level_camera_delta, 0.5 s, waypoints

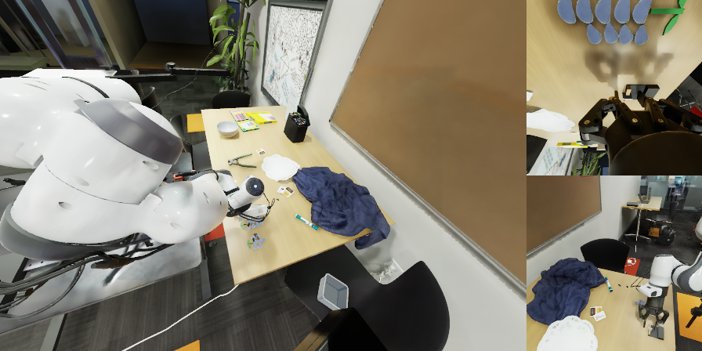R -42 734 493, -17 89 42, -93 -1 -36, 48. Camera 754, 7 73 68, 99 -10 0

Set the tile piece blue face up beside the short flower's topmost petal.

R500500500500500500456
